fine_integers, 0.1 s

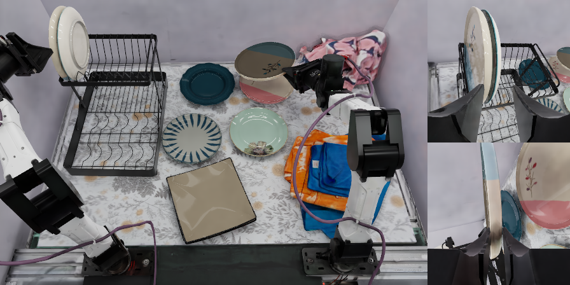R 571 -204 158, 87 34 -37, -29 -27 -92, 14. L 436 463 393, 95 -31 -10, -27 -92 27, 36. Camera -185 18 964, 52 2 -86, 0 -100 -2
57110,-20416,15832,-17801,10346,-8701,1357,43603,46298,39270,20787,-405,17983,3625

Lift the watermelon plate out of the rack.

57885,-21243,13469,-17763,10506,-9255,0,44129,45896,38513,21178,579,17160,3642
